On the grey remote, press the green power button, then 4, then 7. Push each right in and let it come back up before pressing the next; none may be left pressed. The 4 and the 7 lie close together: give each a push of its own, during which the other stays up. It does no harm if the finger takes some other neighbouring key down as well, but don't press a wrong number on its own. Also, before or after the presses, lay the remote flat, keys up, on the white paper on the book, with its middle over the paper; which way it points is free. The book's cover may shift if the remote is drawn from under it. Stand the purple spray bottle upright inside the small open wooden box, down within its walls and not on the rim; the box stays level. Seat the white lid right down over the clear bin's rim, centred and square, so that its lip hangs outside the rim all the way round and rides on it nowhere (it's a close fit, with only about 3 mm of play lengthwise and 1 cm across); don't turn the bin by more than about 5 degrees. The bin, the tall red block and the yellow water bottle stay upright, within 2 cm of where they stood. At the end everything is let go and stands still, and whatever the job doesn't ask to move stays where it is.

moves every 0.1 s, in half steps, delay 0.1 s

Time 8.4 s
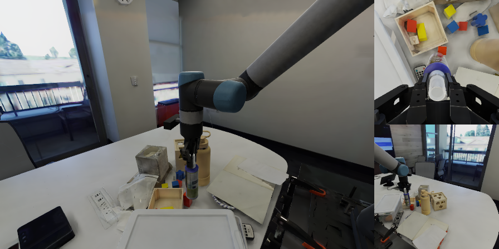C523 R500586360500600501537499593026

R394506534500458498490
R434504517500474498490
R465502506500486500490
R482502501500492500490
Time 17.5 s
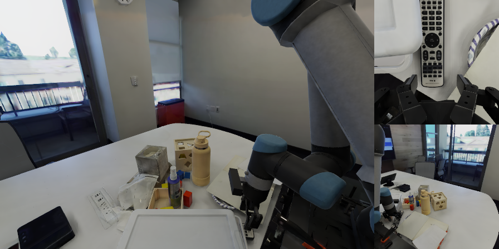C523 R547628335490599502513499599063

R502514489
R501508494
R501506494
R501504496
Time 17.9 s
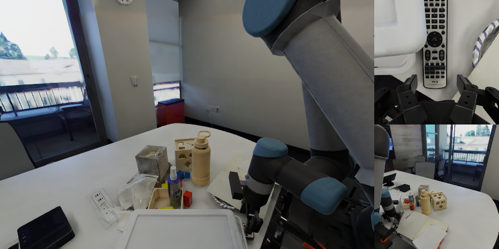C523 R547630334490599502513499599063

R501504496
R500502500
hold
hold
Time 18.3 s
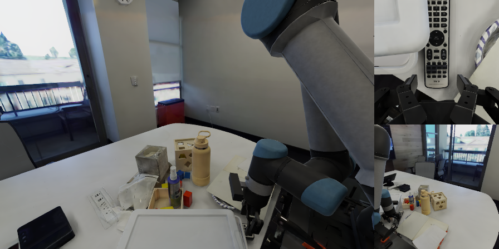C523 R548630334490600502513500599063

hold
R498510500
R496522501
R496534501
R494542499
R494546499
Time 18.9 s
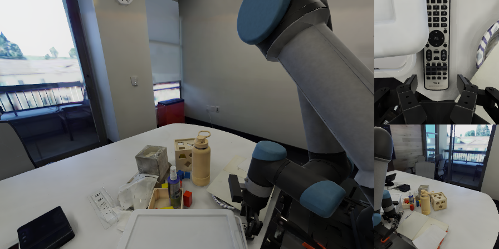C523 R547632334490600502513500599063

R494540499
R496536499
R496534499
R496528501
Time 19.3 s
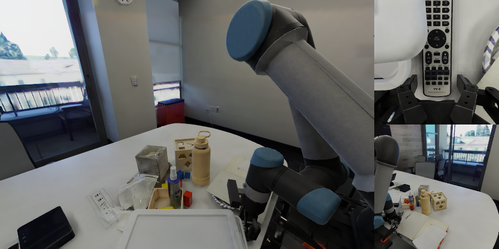C523 R547637334490600502513500599063

R496524501
R498518500
R498514500
R500510500
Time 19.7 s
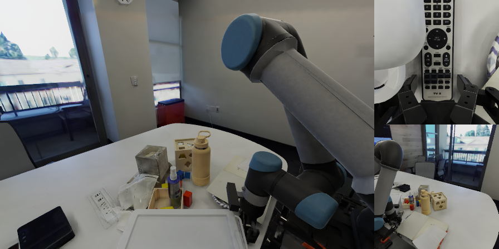C523 R546640334490600502513500599063

R500506500
R500504500500500502460
R500502500500500502460
R498500500500500500460
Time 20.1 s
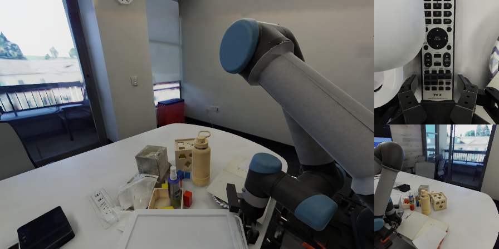C523 R546641333490600502513500599063

hold
R500500500500500500460
R500500500500500500460
R500496500500500500460
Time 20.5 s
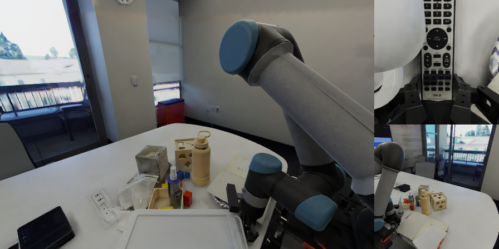C523 R546641334490599502513500599047

R500494500500500500460
R504494501500514500490
R507492503500528500490
R511492504500540500490
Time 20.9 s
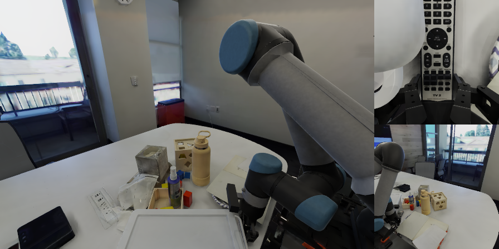C523 R546641333490599502514500599047

R513492506500548500490
R515492506500552500490
R515494504500554500490
R512492502500542500490
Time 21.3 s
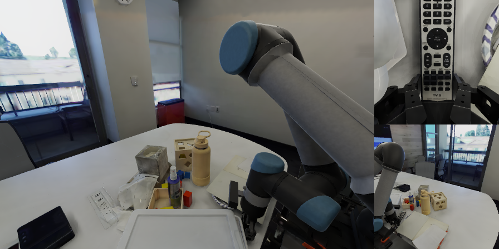C523 R547640334490599504532500595047

R510488500500530500490
R506478501500518500490
R504468499500508500490
R502458502
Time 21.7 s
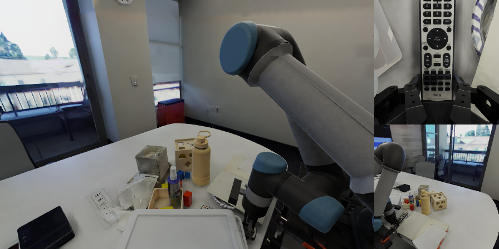C523 R549639334491599505545500589047

R502452502
R502450502
R502448502
R502454500
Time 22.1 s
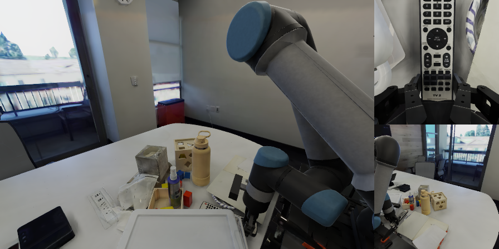C523 R549634334491599505546500589047

R502452500
R500452500
R500450500
R500448500
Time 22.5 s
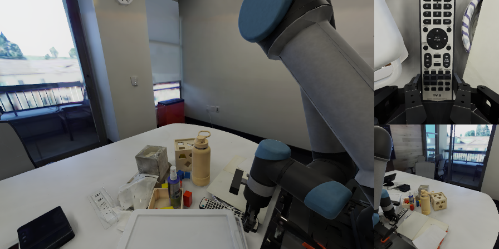C523 R549629334491599505546500589047

R502448500
R502448500
R502458500
R502470500
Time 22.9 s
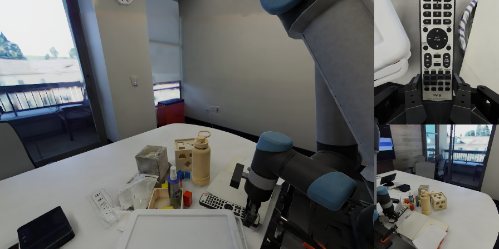C523 R549623335491599505546500589047

R502480500
R500488500
R500492500
R500496500
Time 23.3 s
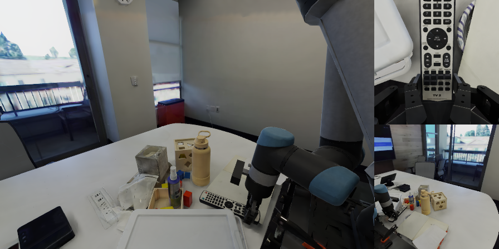C523 R549620335491599505546500589047

hold
hold
hold
hold
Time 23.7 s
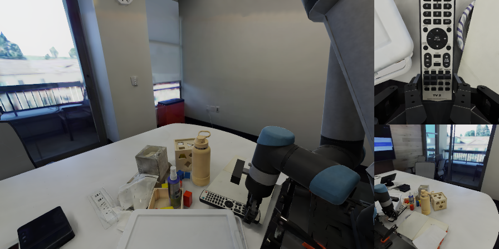C523 R549620335491599505546500589047

R501502508
R509504531500502500490
R520508568500506498490
R537510611500508498490
R560514652498510498490
R588514686498512498490
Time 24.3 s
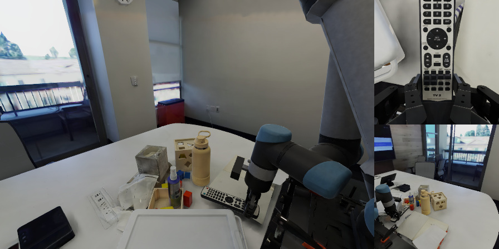C523 R551620341491599505548499588047

R623514710498514500490
R657514723500516500490
R633510672500512500490
R656508666500512500490
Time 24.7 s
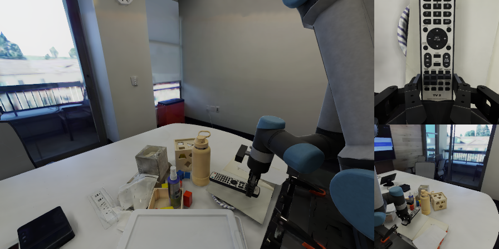C523 R563622365492600505553499585047

R679506656500514500490
R704506652500514502490
R668504616500512502490
R673504601500510502490
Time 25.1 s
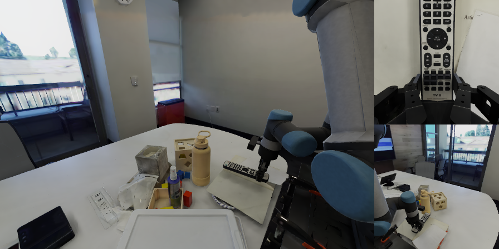C523 R583622385493600506557499582047

R666502582500510502490
R656502569498508500490
R628502551498506500490
R589502534
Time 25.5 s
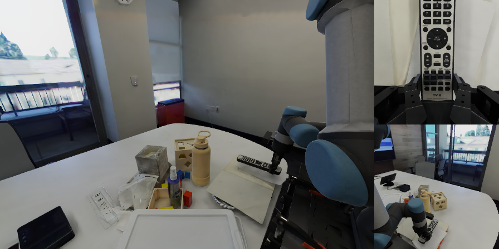C523 R603622395492599507561499580047

R554502519
R528502509
R513502504
R504502501
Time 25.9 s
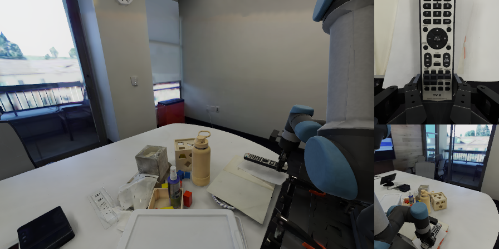C523 R612622399493600506562500579047

hold
hold
R496500499
R496500499
R496500499
R496500499
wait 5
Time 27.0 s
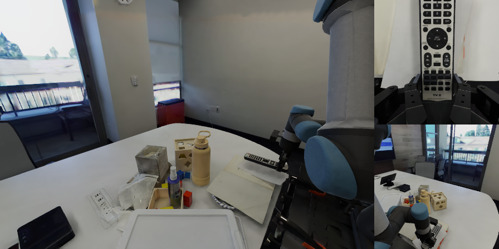C523 R612623399492600506562500579047

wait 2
R502512502
R502524502
R502534502
R502530502
R502530502
R503528504
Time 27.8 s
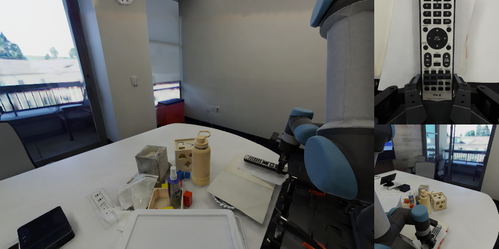C523 R612626398492600506562500579047

R503524504
R503522504
R503516504
R503510504
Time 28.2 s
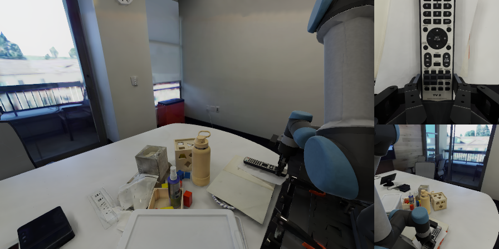C523 R612629398492600506562500579047

R505506503502502500517
R505502503502502500517
R503502504502502500517
R503500504500500500517
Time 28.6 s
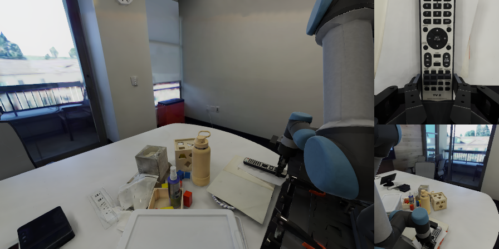C523 R612630398492600506562500579047

R502496502500500500516
R502494500
R500482500
R500470500
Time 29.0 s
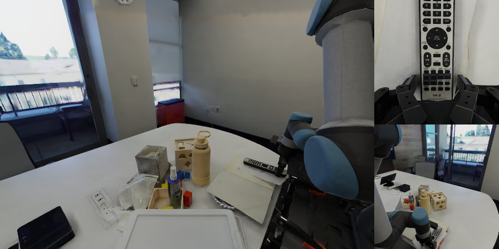C523 R612630399492599506562500579064

R500458500
R500452498
R500458498
R500456498
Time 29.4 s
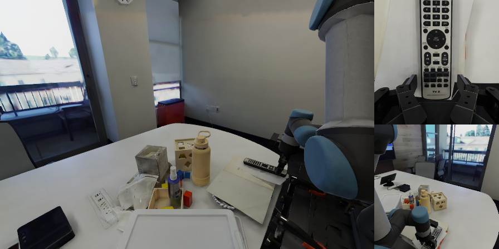C523 R612626399492599507562500579064

R500456498
R500452498
R500450498
R497448496
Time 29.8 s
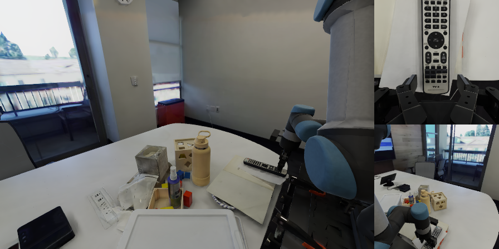C523 R613621399492599507562500578064

R497456496
R497460496500500500460
R497466496500500500460
R497474496500500500460
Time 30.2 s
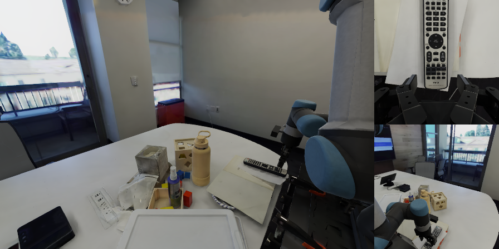C523 R613616399492599507562499578064

R497482496
R497488496500500500460
R497492496500500500463
R497494496500500500476
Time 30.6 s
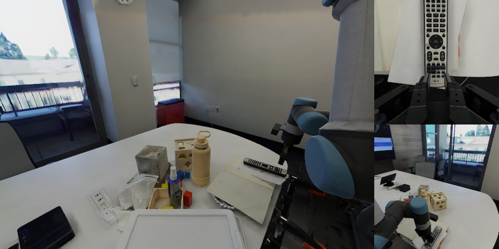C523 R613614399492599507562499578024

R498496498500500500476
R500498498500500500484
hold
hold
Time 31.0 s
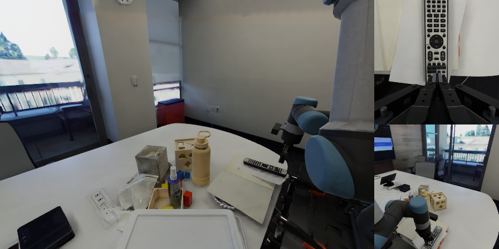C523 R612613399492599507562499578001

hold
R497504505498500500500
R490510514492500499499
R477518530482502499499
R459526545471502497499
R441532561463504494499
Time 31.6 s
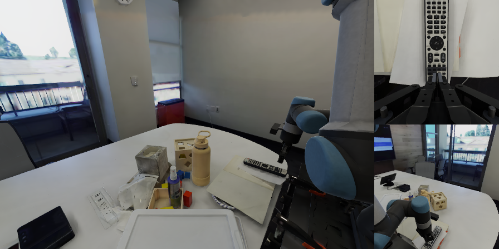C523 R611614400493600504562502578001

R421534570454504490499
R403534575448504482499
R387528574447502476499
R378520567448500470499
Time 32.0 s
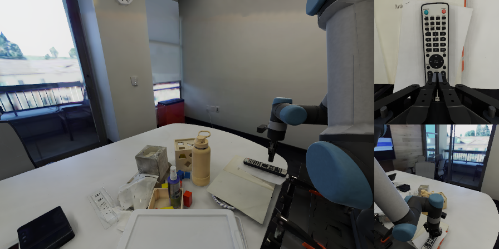C523 R603618408496599486564513576001

R374512558452498468499
R380506545458498467499
R394502534466496469499
R419500522476496476499
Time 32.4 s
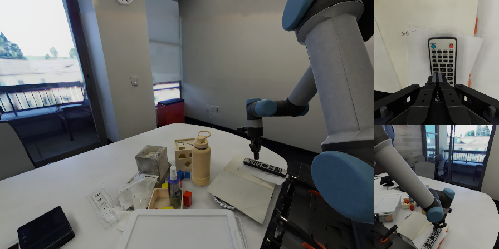C523 R588619415508594466566520572001

R445500513485498484499
R469502507492498489499
R485504505495500495499
R492504503
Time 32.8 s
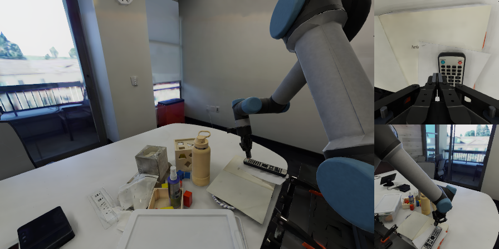C523 R581619417515590459567521571001

R496506501
R498506500
R498506500
R500504500
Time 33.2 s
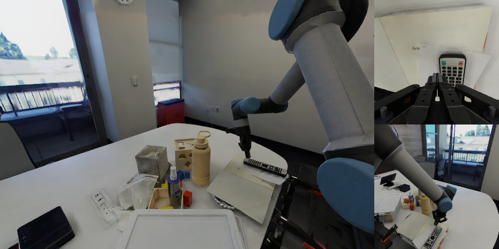C523 R580619418516590459567521571001

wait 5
R500504500
R500508500
R500512500
R500514500
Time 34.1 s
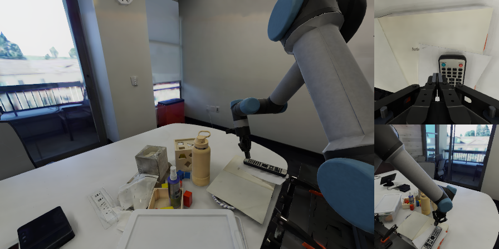C523 R580620418516589458567521571001

R500516500
R500516500
R500514500
R500514500
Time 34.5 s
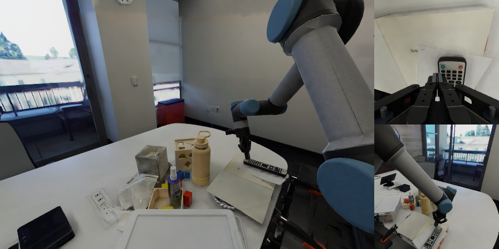C523 R580621418516589458567521571001

R500512500
R500510500
R500510500
R500510500
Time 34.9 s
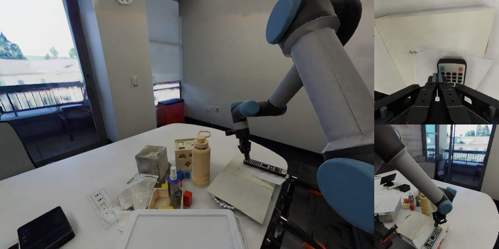C523 R580623418516589458567521571001

R500510500
R500510500
R500508500
R500508500
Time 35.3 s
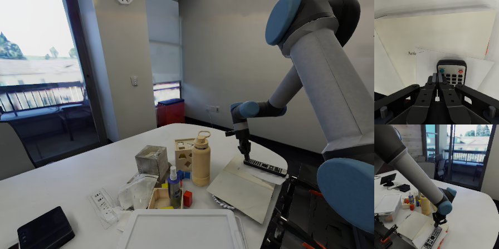C523 R580624418516589458567521571001

R500508500
R500508500
R500508500
R500508500
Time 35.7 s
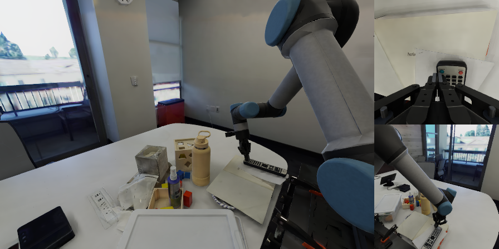C523 R580625418516589458567521571001

R500506498
R500506498
R500504498
R500504498
R500504498
R500504498
R500504498
R500504498
R500504498
R500504498
R500504498
R500504498
R500504498
R500492498
R500480500
R500480500
R509480492
R518482487
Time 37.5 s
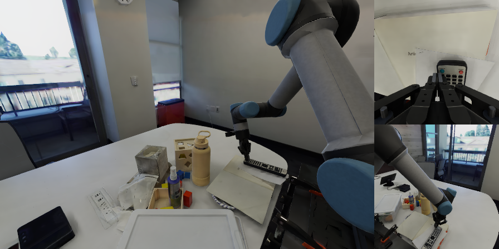C523 R580624417516589458567521571001

R526486484
R531488481
R531490481
R531490481
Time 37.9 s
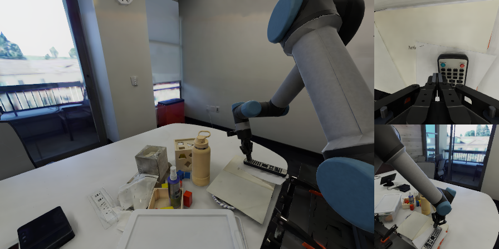C523 R582623415516589458567521571001

R530492483
R526492485
R524492486
R522492488
